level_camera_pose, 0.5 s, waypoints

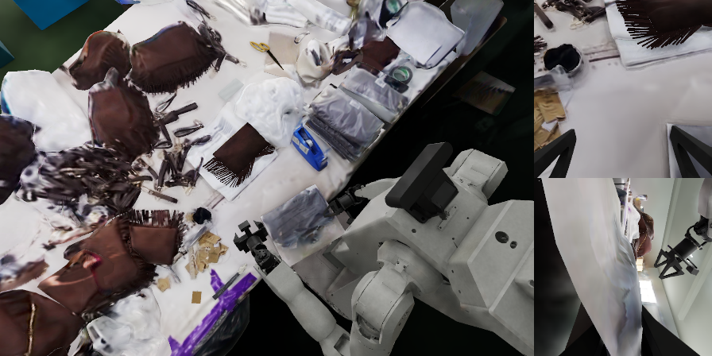R 259 1401 233, -85 6 -53, -6 -100 -3, 24. L -96 1279 156, -40 67 63, 85 0 53, 89. Camera 1421, -1 96 29, 100 1 0
R565850308415506447494400497024 L476820289460567563585500553089

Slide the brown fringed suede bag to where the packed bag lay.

R567810330403501476499400500007 L476820289460567563585501553089
